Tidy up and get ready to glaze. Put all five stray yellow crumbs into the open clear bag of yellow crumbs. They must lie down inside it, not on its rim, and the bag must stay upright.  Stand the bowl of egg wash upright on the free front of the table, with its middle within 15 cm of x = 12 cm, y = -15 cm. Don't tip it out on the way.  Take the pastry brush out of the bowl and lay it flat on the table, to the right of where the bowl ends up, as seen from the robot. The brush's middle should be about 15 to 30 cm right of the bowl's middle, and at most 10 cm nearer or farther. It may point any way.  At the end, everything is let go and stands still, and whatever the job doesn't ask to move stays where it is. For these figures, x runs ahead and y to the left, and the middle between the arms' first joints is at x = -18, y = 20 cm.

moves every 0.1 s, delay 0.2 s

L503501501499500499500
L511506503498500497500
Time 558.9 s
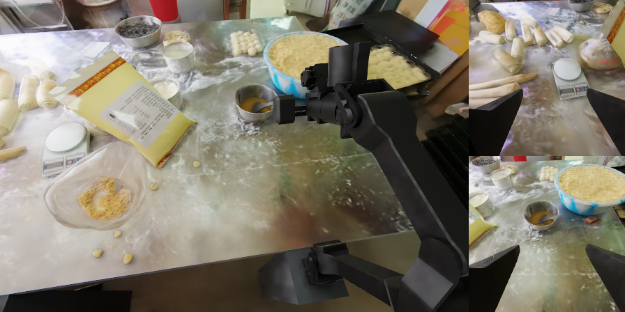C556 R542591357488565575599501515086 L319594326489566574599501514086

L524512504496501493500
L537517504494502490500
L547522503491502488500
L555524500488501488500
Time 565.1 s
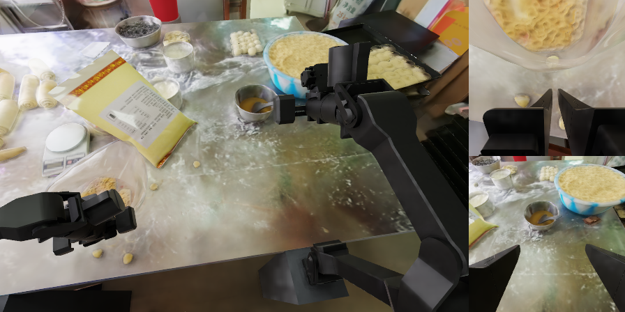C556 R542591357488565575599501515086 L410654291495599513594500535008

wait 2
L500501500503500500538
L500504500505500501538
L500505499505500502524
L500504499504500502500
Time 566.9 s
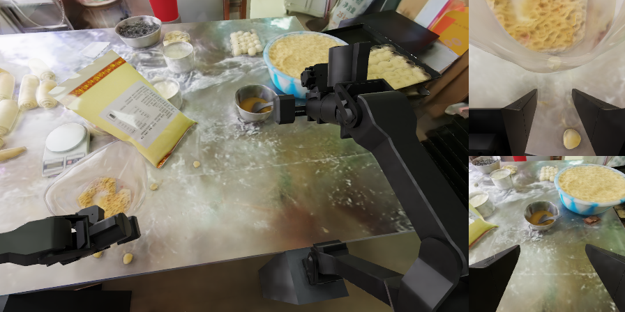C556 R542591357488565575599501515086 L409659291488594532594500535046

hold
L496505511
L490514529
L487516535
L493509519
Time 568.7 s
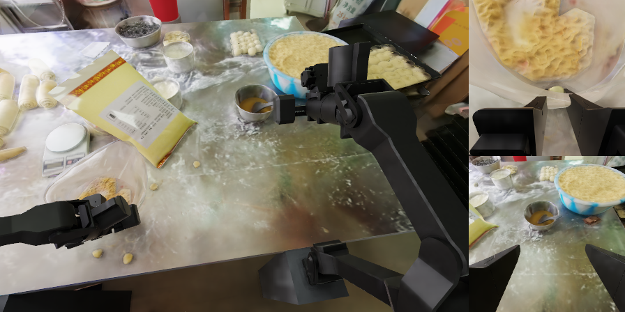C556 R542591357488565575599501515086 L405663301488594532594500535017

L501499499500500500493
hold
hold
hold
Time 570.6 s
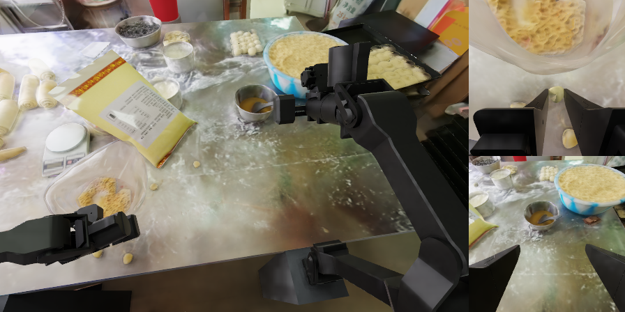C556 R542591357488565575599501515086 L409657292488594532594500535017

L472469543503500494490
L485486519
L497498503
hold
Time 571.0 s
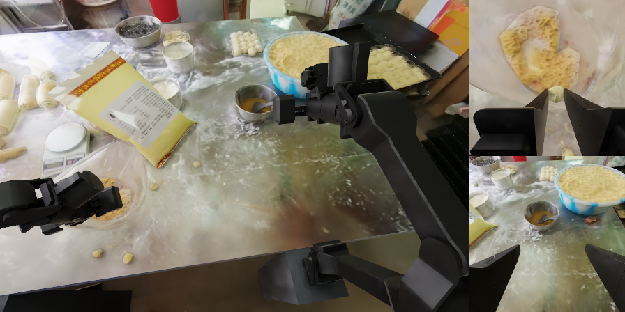C556 R542591357488565575599501515086 L399646308496594534593491536017

hold
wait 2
L497507512
L491521535
L487525542
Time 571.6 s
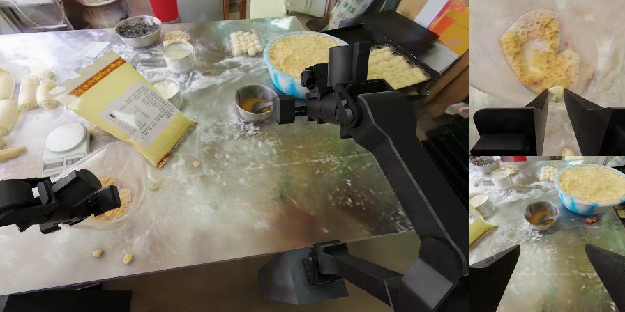C556 R542591357488565575599501515086 L399647308496594534593491536017

L492515524
L499503505
hold
hold
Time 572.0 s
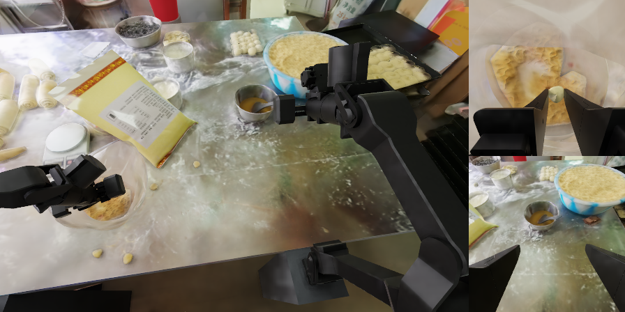C556 R542591357488565575599501515086 L396654319496594533593491536017

hold
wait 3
L500499500501500500530
L500498500501500500530
L500492500500500500523
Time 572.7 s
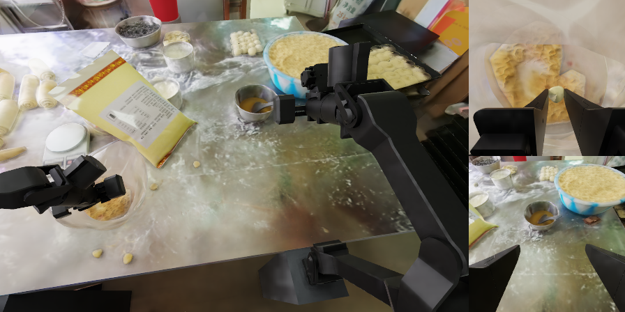C556 R542591357487565575599501515086 L396654319496594534593491536023

L501486500
L500484501
L500487500
L500493500
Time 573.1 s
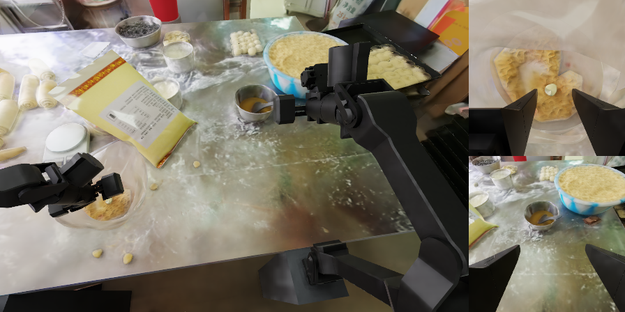C556 R542591357487565575599501515086 L396650319496594534593491536046

L500498500
hold
hold
L509501492499505501500
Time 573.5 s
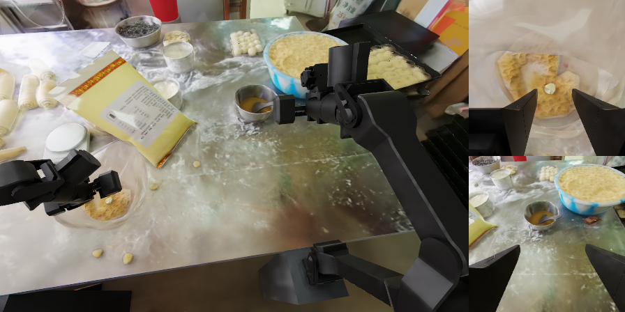C556 R542591357487565575599501515086 L396648319496594534593491536046

L529506469496517502500
L549512439491532504500
L557515415488542505500
L550515407489544506500
L536512416491538505500
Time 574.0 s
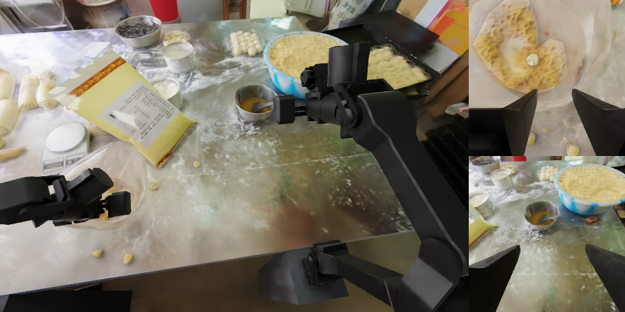C556 R542591357487565575599501515086 L409651303502596526600496507046

L519508444494525504500
L506504477497511502500
L501501496
hold
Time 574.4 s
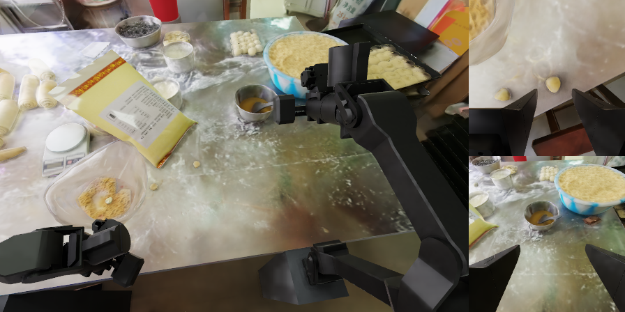C556 R542591357487565575599501515086 L422655274505599513593500462046

hold
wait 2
L501510501
L502527504
L501532504
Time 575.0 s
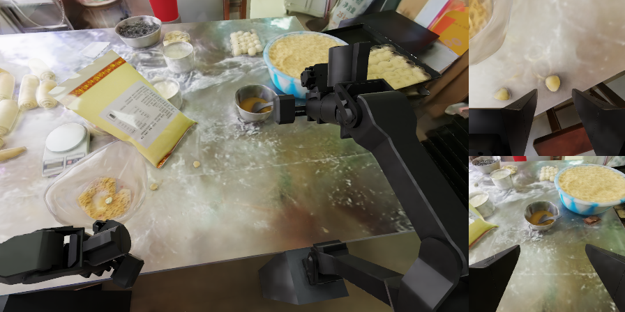C556 R542591357487565575599501515086 L422656275505599513593500463046

L500518502
L500504500
L504500500
L502501499
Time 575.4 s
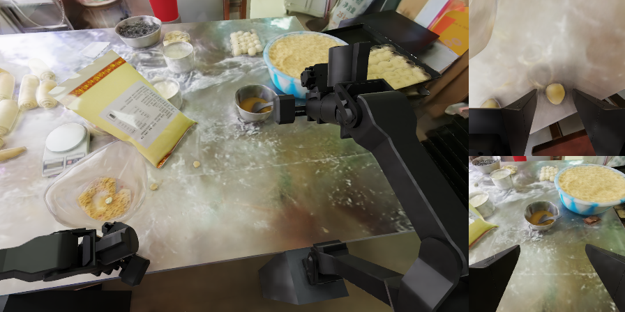C556 R542591357487565575599501515086 L422663276504599512593501463046

hold
hold
L500500500500500500463
L500500500500500500463
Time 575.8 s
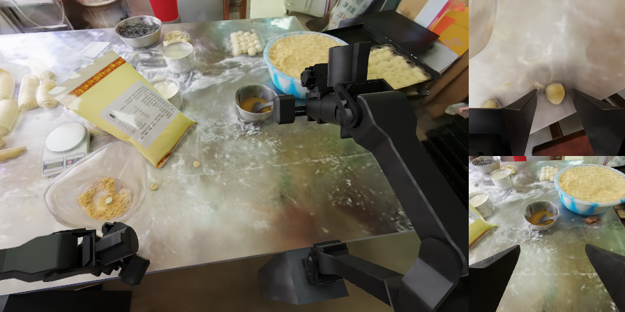C556 R542591357487565575599501515086 L422663276505599513593500463046

L500500500500500500478
L500500500500500500490
L500500500500500500491
L500500500500500500491
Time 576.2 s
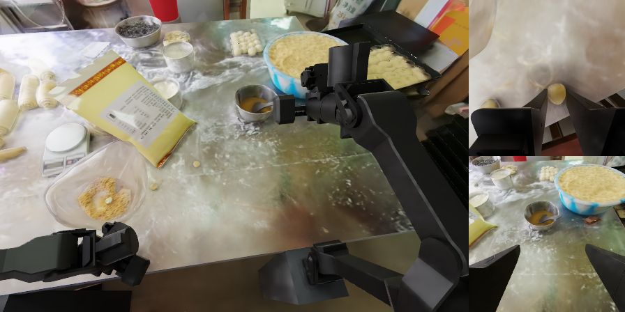C556 R542591357487565575599501515086 L422663276505599513593500463019

hold
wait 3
L494490522505497498490
L475467569517489493490
L451446603527482492490
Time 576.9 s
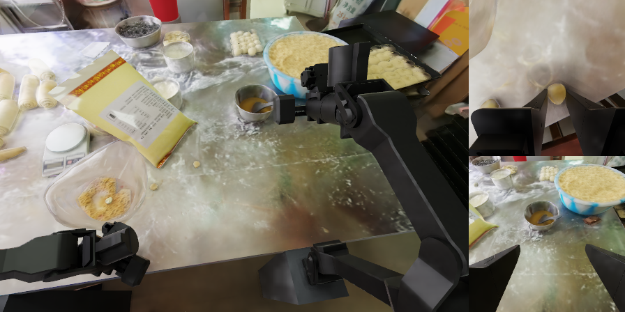C556 R542591357487565575599501515086 L422663277505599513593500463019

L449451586525483495490
L472475538512492498490
L494495506
hold
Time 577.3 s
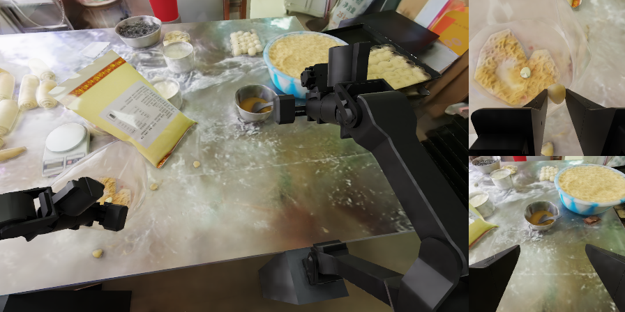C556 R542591357487565575599501515086 L407647308507590543598501482019

hold
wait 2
L497507512
L490521536
L487526543
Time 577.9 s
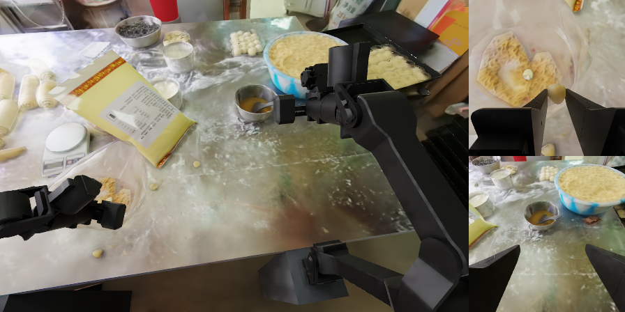C556 R542591357487565575599501515086 L406647309508590543598500482019

L493514524
L499503504
hold
hold
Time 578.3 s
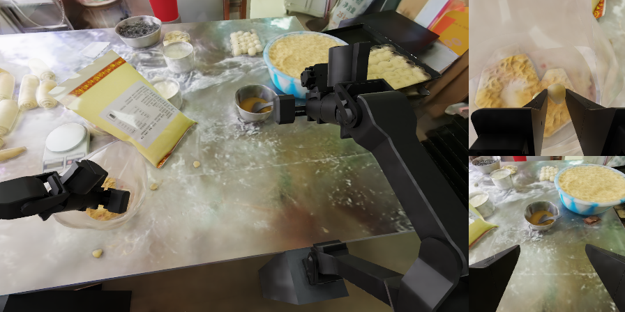C556 R542591357487565575599501515086 L403654320508590543598500482019

hold
hold
L500498500501500500528
L500498500500500500528
L500492500500500500520
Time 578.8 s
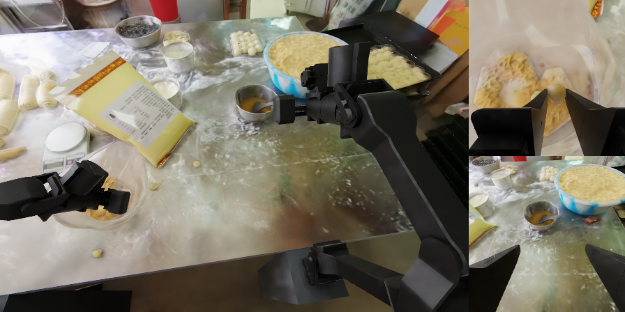C556 R542591357487565575599501515086 L403654320508590543598500481022

L501487500
L501484500
L500487501
L500493501
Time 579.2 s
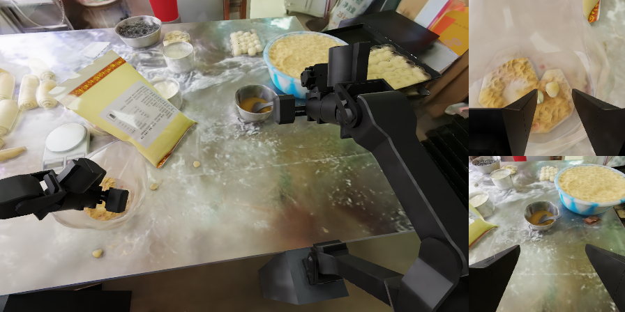C556 R542591357487565575599501515086 L403650320508590543598500482046

L500497500
hold
hold
hold
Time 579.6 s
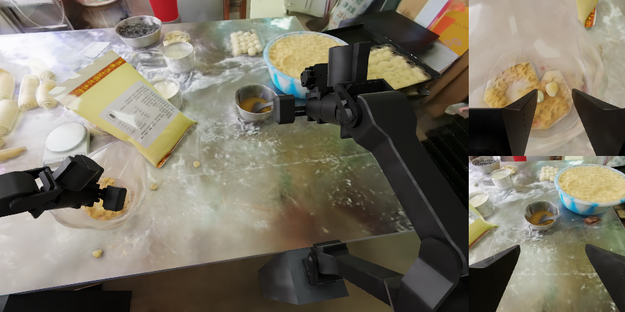C556 R542591357487565575599501515086 L403648320508590543598500482046

hold
L502503473495510503500
L499510413484533510500
L487514368475550514500
L479512386478543511500
L485505448490520505500
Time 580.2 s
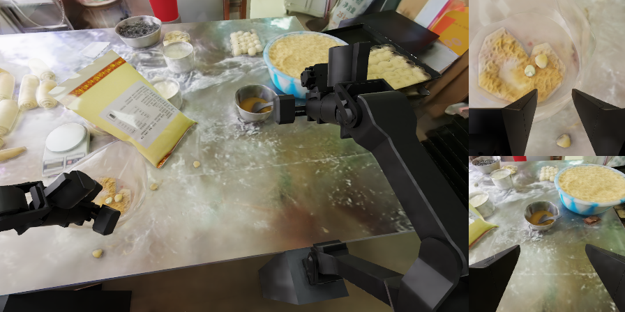C556 R542591357487565575599501515086 L402650290510597521584503446046

L497501490498504500500
hold
hold
hold
